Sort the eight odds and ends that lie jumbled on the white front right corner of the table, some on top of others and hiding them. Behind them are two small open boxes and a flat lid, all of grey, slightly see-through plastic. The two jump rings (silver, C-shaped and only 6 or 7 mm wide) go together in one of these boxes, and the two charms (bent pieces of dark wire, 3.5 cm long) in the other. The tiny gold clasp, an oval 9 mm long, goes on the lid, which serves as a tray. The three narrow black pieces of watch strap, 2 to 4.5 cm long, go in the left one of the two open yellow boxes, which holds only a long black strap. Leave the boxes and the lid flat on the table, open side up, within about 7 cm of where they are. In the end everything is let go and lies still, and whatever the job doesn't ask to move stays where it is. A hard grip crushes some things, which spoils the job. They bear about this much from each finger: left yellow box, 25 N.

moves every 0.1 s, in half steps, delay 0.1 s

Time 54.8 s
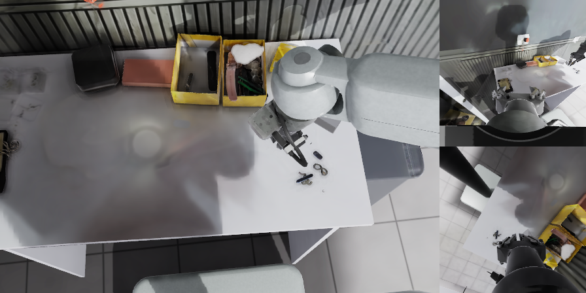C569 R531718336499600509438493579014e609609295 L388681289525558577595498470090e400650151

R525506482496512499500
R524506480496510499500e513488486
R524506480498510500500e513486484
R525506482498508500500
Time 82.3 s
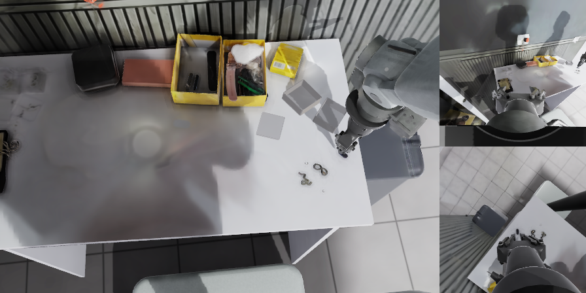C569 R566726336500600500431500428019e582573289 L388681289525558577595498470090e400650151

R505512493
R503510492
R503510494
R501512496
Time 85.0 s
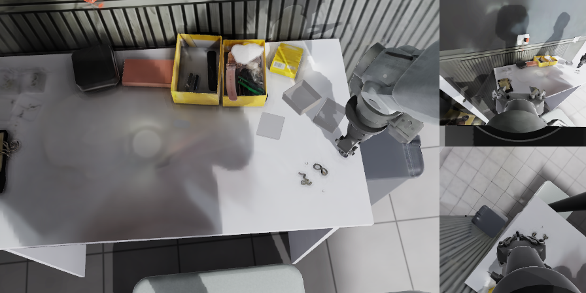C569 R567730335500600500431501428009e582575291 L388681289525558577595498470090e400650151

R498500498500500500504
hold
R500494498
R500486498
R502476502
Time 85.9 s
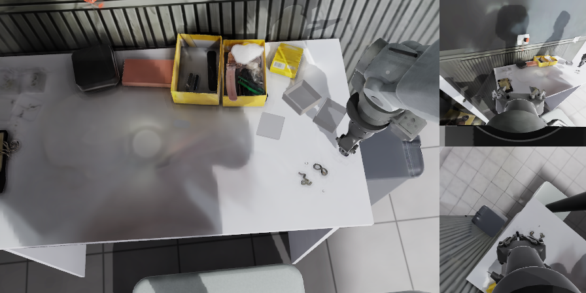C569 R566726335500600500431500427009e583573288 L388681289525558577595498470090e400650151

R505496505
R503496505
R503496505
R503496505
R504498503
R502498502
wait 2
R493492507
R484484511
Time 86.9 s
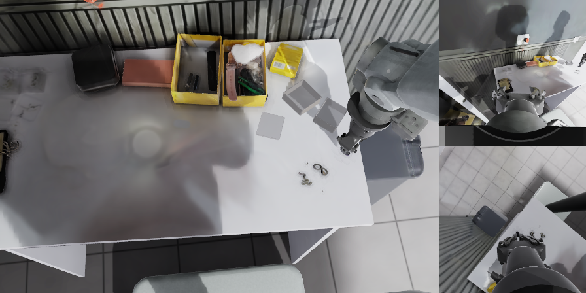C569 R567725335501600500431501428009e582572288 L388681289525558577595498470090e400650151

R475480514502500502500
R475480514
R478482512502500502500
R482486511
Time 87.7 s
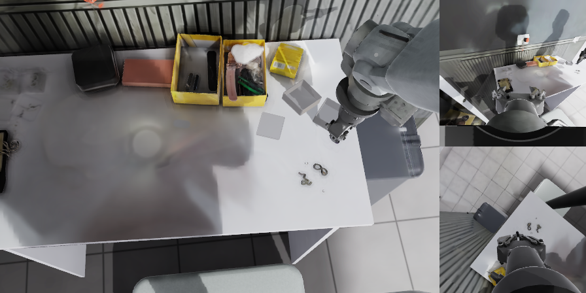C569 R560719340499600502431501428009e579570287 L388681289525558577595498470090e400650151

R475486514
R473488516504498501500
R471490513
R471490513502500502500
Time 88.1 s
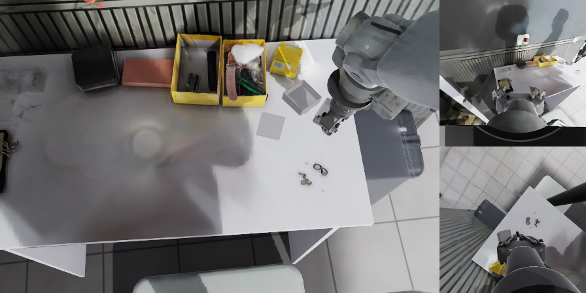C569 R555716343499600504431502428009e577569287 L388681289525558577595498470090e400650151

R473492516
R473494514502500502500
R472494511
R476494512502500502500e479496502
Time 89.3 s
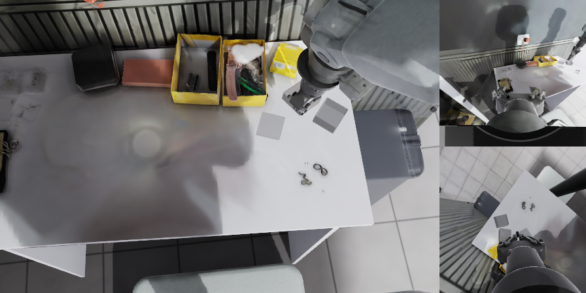C569 R541711352496599510430504429009e569568288 L388681289525558577595498470090e400650151

R472496511e501506506
R473496514502500502500e505508507
R471496515
R473496514502500502500
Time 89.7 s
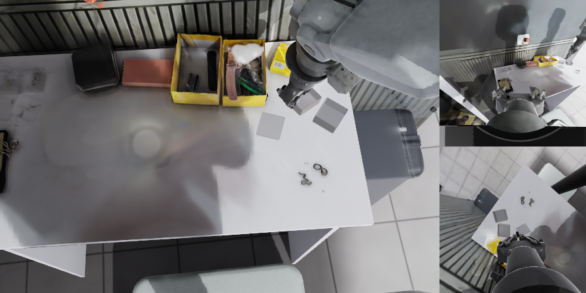C569 R536709355496599511430505428009e568569289 L388681289525558577595498470090e400650151

R471496513
R476498510502500502500
R476500512
R473502514502500502500
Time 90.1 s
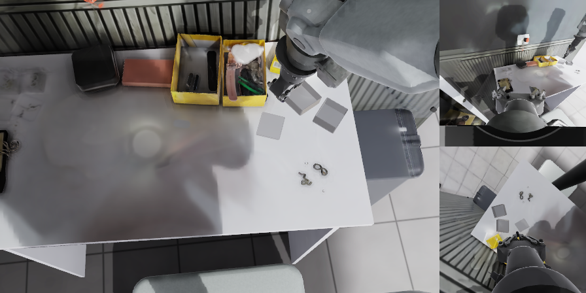C569 R532708358495599512430505429009e566570290 L388681289525558577595498470090e400650151

R469502513e500512510
R471502513502500500500e502512513
R469502513
R471504513502500502500
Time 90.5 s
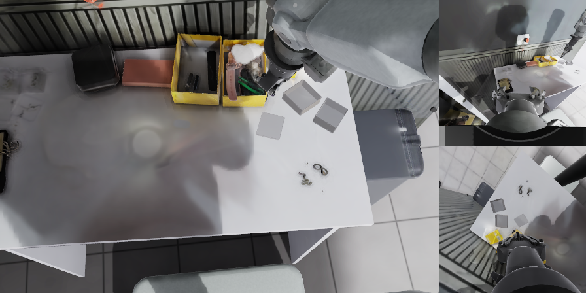C569 R527708361494599514430506429009e565571291 L388681289525558577595498470090e400650151

R476504510
R476504510502500502500
R473502514
R471502513502500502500e500514512
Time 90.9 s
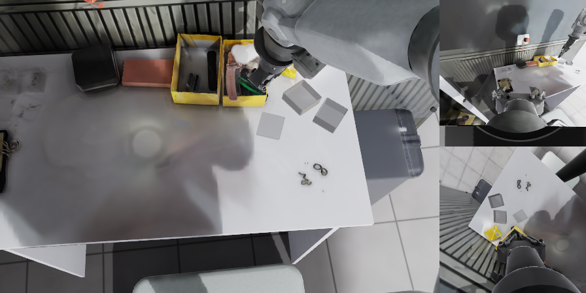C569 R522708364493599516430507429009e563573293 L388681289525558577595498470090e400650151

R469504513504500503500e502514513
R470504511
R471504513
R471504513502500502500
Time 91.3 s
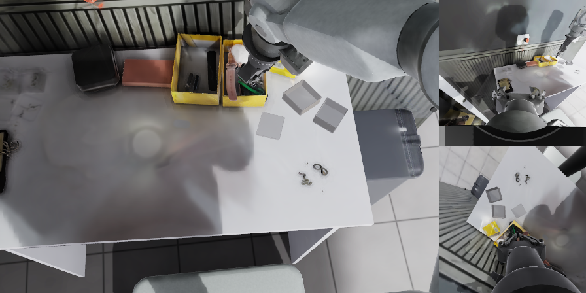C569 R517708367492598518430507429009e562575295 L388681289525558577595498470090e400650151

R472504511
R474504512e500516512
R471504513502500500500e502518514
R469504513
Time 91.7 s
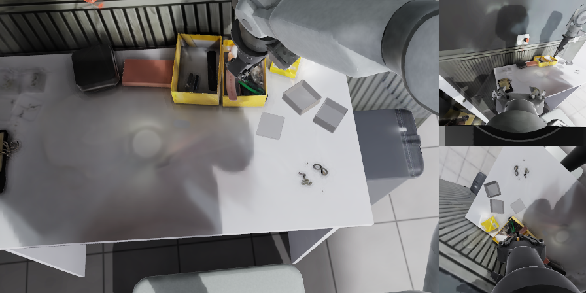C569 R512708370492598519430508429009e560577297 L388681289525558577595498470090e400650151

R472504511502500502500
R471504513
R469504513502500502500
R469504513e498518512
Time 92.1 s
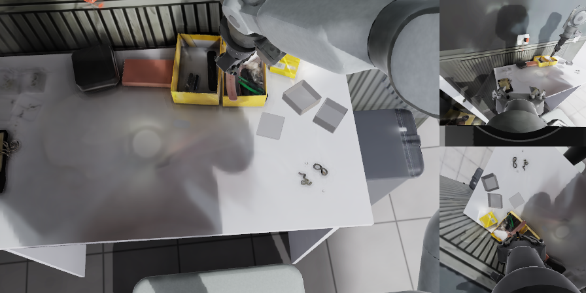C569 R507708374491597521429509430009e558580298 L388681289525558577595498470090e400650151

R474504512502498502500e502518513
R474504512
R475504514502500502500
R469504513
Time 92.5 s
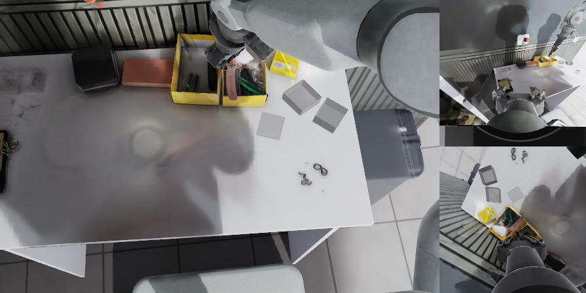C569 R502708377490597522430509430009e556582300 L388681289525558577595498470090e400650151

R470504511502500502500
R470504511e498520512
R471504513502500502500e500522514
R479504506
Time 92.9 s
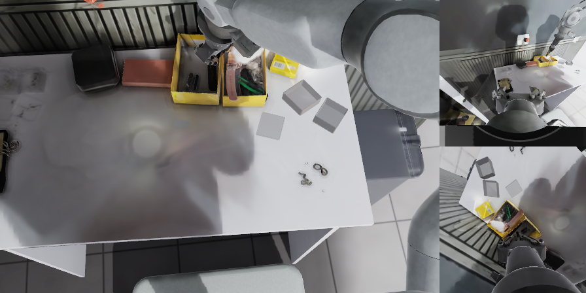C569 R497708380490597524429510430009e554585302 L388681289525558577595498470090e400650151

R483508507
R476510510502500500500
R472512511
R477510506e500520510
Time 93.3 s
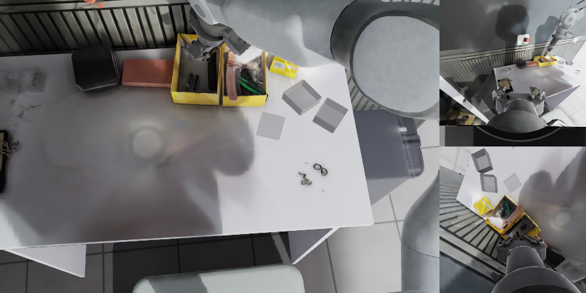C569 R493709382490596526429511430009e552588304 L388681289525558577595498470090e400650151

R481514507502500502500e506524513
R480520509
R484522507
R487526506502500502500
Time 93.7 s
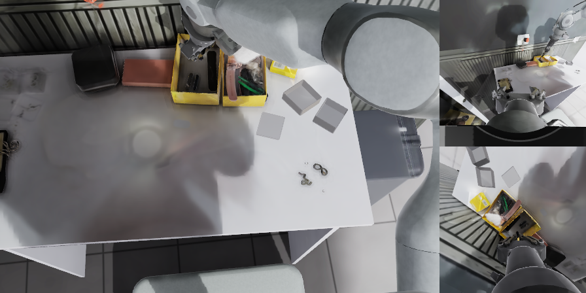C569 R490711384489596527429511430009e551592305 L388681289525558577595498470090e400650151

R489530502
R494532499
R494526501502500502500e510524512
R495524503e514524511
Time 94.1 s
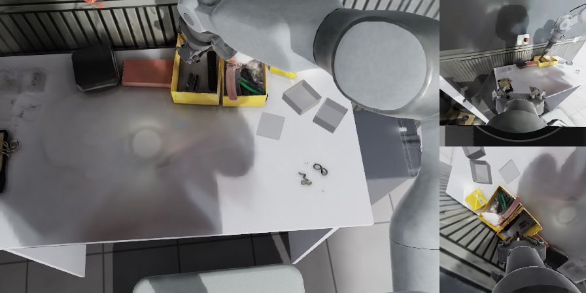C569 R488715386488595528429512431009e550595307 L388681289525558577595498470090e400650151

R496524497
R498522500
R498518502
R498516502
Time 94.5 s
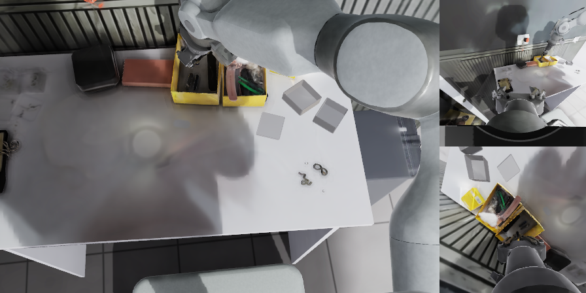C569 R488719386487595529429511431009e552599309 L388681289525558577595498470090e400650151

R498516502
R498516502e509518508
R498516500e513518508
R498514498500500502500
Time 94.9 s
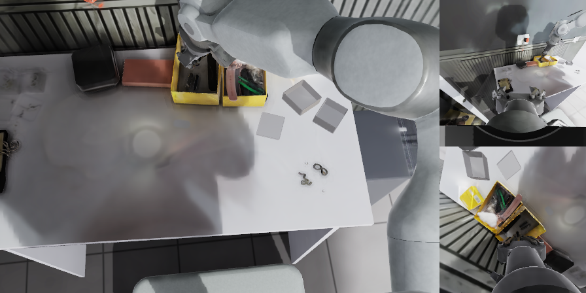C569 R487722387488595529429512430009e552601309 L388681289525558577595498470090e400650151

R500512500
R500512500
R498512500
R498512500
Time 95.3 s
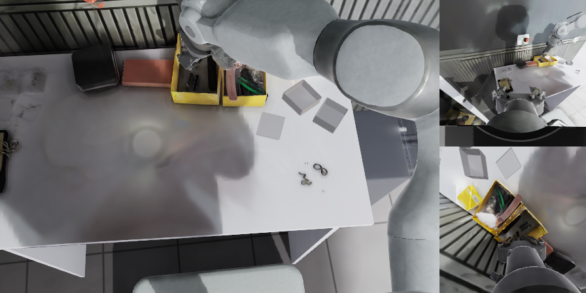C569 R488723387487595529429512431009e553603310 L388681289525558577595498470090e400650151

R498508498e515516507 Le500500500
R498508498
R496512497
R500510498e510514504 Le500500500
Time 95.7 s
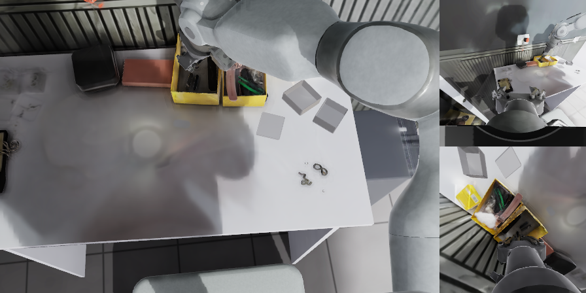C569 R487724387487595529429512430009e554605311 L388681289525558577595498470090e400650151

R498508500
R498510500
R500510498e508512503 Le500500500
R498510498
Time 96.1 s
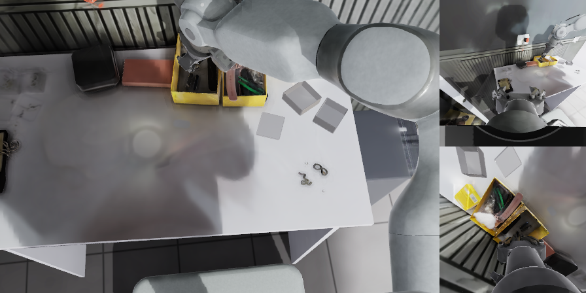C569 R487726388487595529429512430009e555607312 L388681289525558577595498470090e400650151

R498508498
R500506498
hold
hold
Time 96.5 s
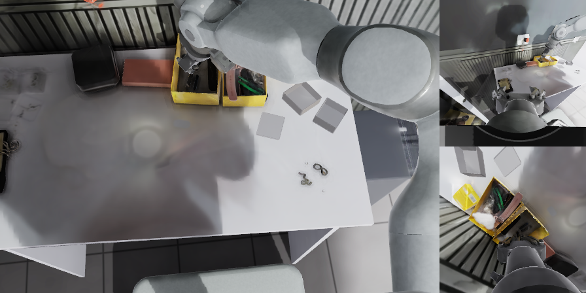C569 R487727387487595529429512430009e555608312 L388681289525558577595498470090e400650151

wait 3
R500500500502502500517
R500500500502502500517
R498500498500500500513
hold
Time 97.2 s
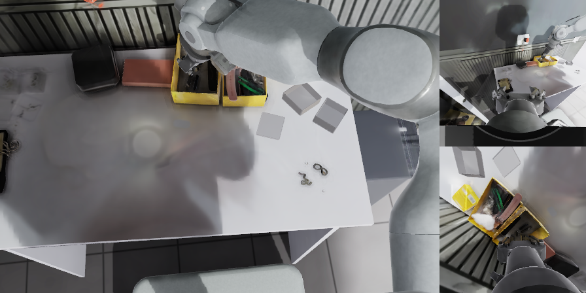C569 R487727387487595530429512431023e555608312 L388681289525558577595498470090e400650151

hold
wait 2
R501488496
R501476494
R503468496
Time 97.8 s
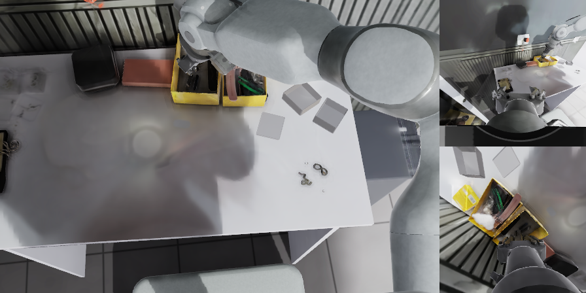C569 R487726387487595530429512431024e556607312 L388681289525558577595498470090e400650151

R504472499
R505474497
R505472495
R505470497
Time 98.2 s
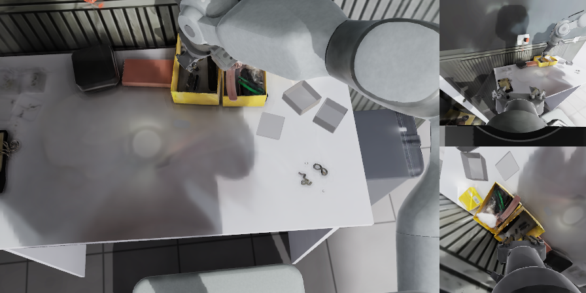C569 R487720386487595530429512431024e557603310 L388681289525558577595498470090e400650151

R504478499e495474491
R509480495498500500500e494472491
R514478492
R512478492498500498500
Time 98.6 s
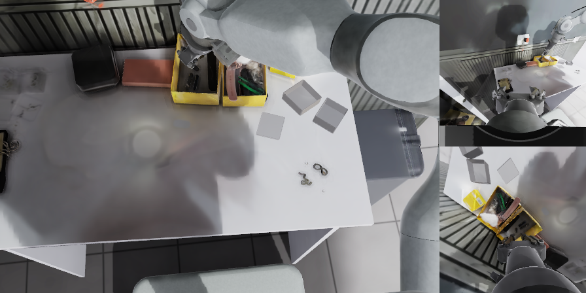C569 R488716385487595529429511431024e557599309 L388681289525558577595498470090e400650151

R514482488
R519484487496500499500
R520486487
R522488490e506474489
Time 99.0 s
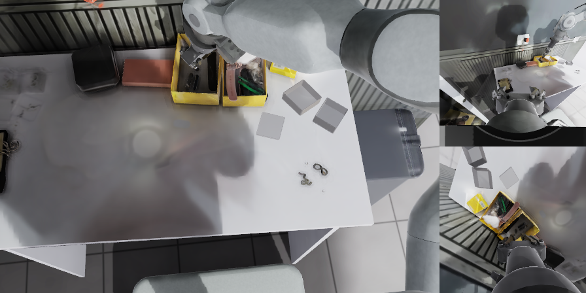C569 R491712382488596527429510430024e559595307 L388681289525558577595498470090e400650151

R525492484498502498500e504472487
R527492482
R521494485498500498500
R523496486496500499500
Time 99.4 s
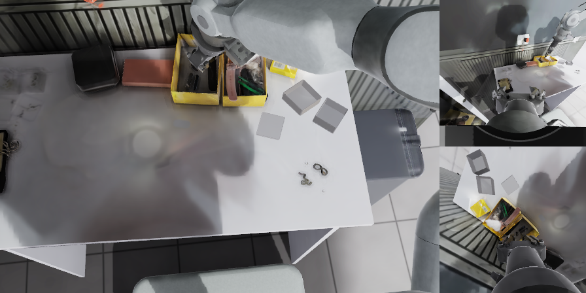C569 R495710378489596526429510431024e561591305 L388681289525558577595498470090e400650151

R525496484
R527498482496502499500e506476487
R527498482e500474486
R527496484499500496500
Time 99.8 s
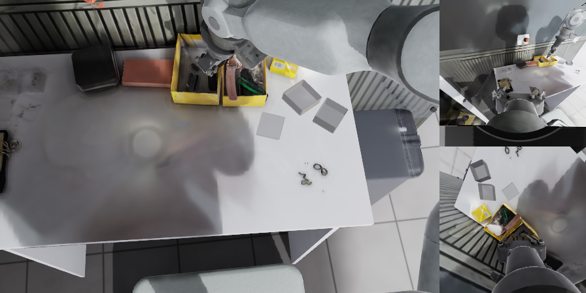C569 R499710375489597523428508431024e563588304 L388681289525558577595498470090e400650151

R519498487
R519500487
R524500482496500499500
R528500481
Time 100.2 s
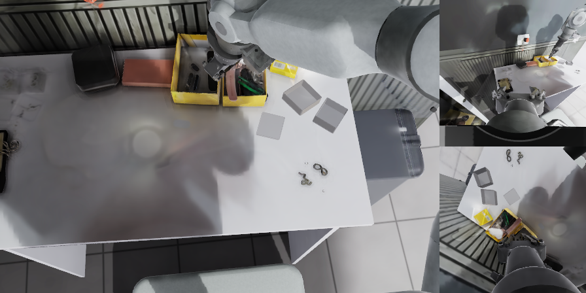C569 R502710372490597522429509430024e564585302 L388681289525558577595498470090e400650151

R527500484e504480487
R527500482498502500500e500478486
R528498481496502497500
R524498482
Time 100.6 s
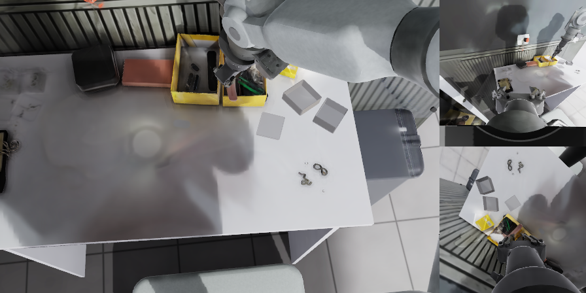C569 R507710368491597520429508430024e566582300 L388681289525558577595498470090e400650151

R521500485498500498500
R521500485496500497500
R523500484
R525500482e500480486
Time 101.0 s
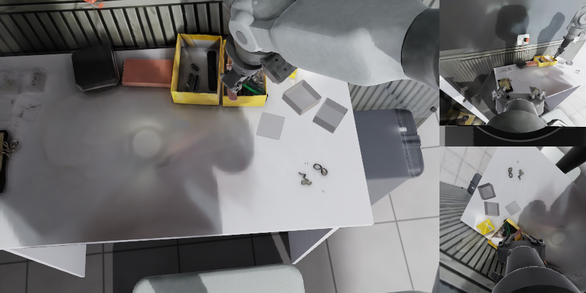C569 R511710364492598518429507430024e568580298 L388681289525558577595498470090e400650151

R528500481498502500500e498478486
R528500481496500497500
R524500482
R519500487
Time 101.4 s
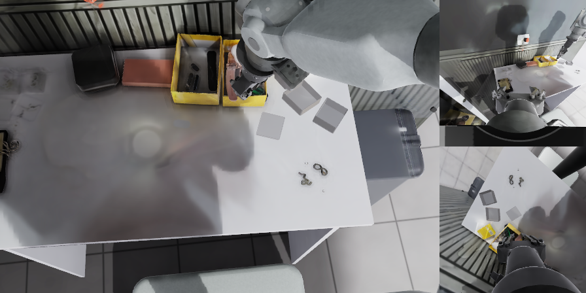C569 R516710360493598517429507430024e569577296 L388681289525558577595498470090e400650151

R519502487498502500500e495488491
R523504486496502497500e494486491
R525504482
R524504480
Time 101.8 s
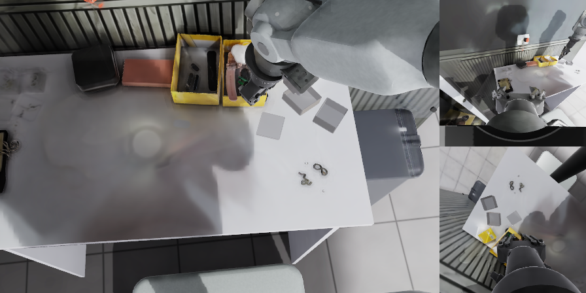C569 R519710357494599515428506430024e569575294 L388681289525558577595498470090e400650151

R521504483498500500500
R523506486
R523508484496500499500e495492493
R525510482e493490493
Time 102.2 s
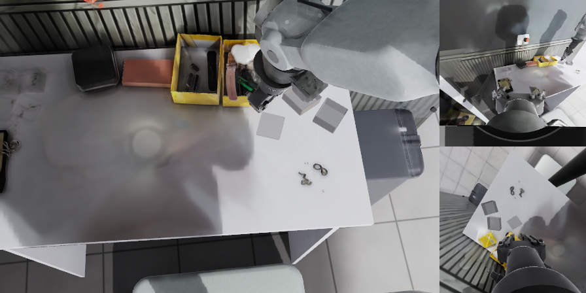C569 R523711354494599513429505430024e571574293 L388681289525558577595498470090e400650151

R527510484496500497500
R524510480
R521510483498502498500
R523510484498502498500
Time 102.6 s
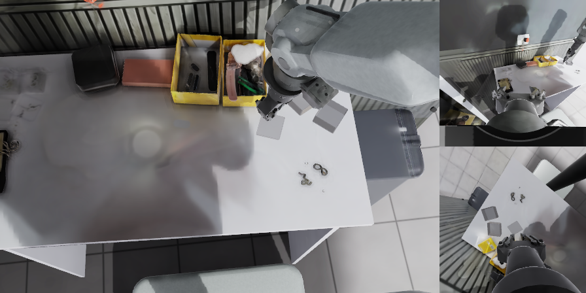C569 R528713350495599511429504430024e572572291 L388681289525558577595498470090e400650151

R524510482
R525510482496500499500e499494494
R524510482e495494495
R525510484498500498500
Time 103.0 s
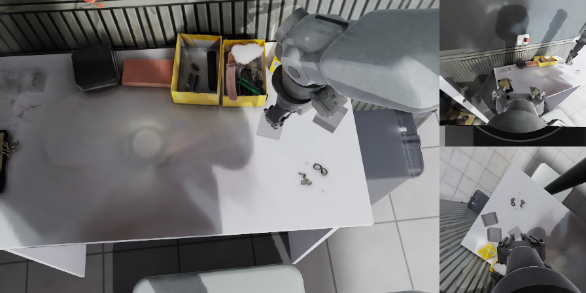C569 R532715346495599509428503430024e573572291 L388681289525558577595498470090e400650151

R524510480496500497500
R524510482
R519508487
R519508485496502499500
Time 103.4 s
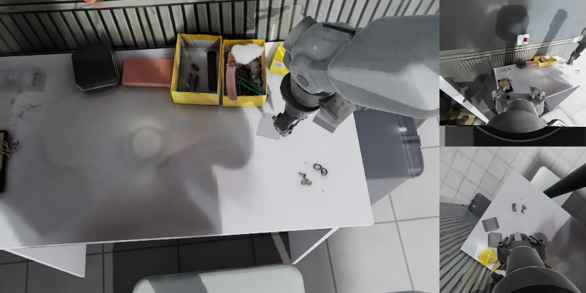C569 R536717343497600508429503430024e573571290 L388681289525558577595498470090e400650151

R523510484e496496497
R524512482496500497500e496496497
R526512480
R522510481498500500500
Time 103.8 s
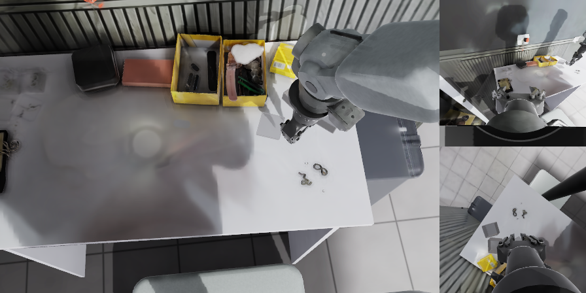C569 R540719340498600505428502430024e574571289 L388681289525558577595498470090e400650151

R524510482496502499500
R521508483e498498498
R519508485e494496497
R514506490
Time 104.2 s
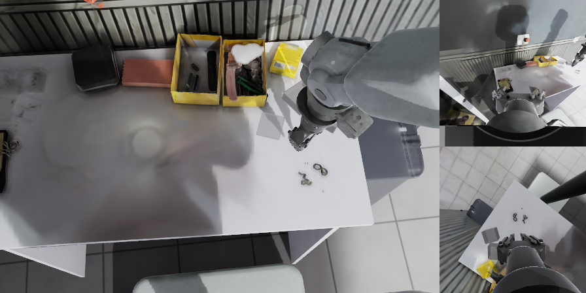C569 R543721336498600504428501431024e575571289 L388681289525558577595498470090e400650151

R512506492498500498500
R512506490
R514506488
R514506488498500500500
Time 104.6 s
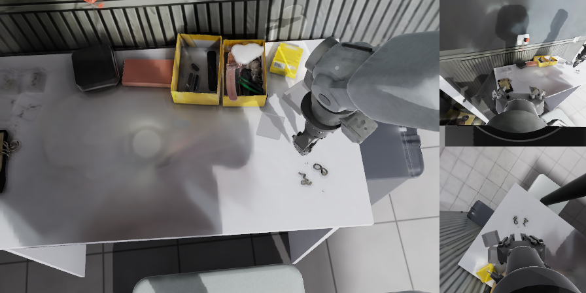C569 R546722334499600503428501431024e575570289 L388681289525558577595498470090e400650151

R514506492
R512506492
R510504492498500500500
R509504494e492498501
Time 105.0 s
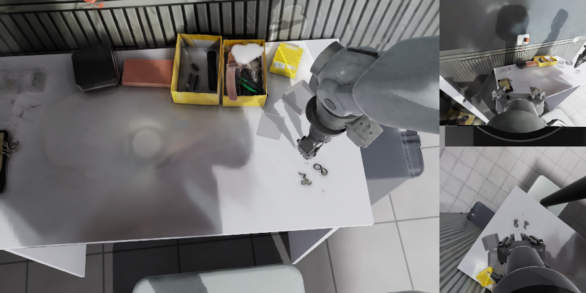C569 R548723333499600502428501430024e576571289 L388681289525558577595498470090e400650151

R509504494e492498501
R509504494
R507502493498500498500
R507502495
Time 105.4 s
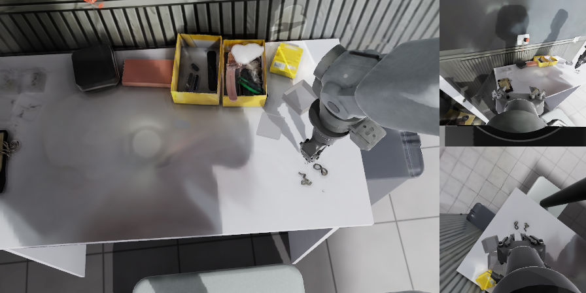C569 R549724331499600501428500431024e575570288 L388681289525558577595498470090e400650151

R509504495
R509504495
R509504495498502500500
R509504495
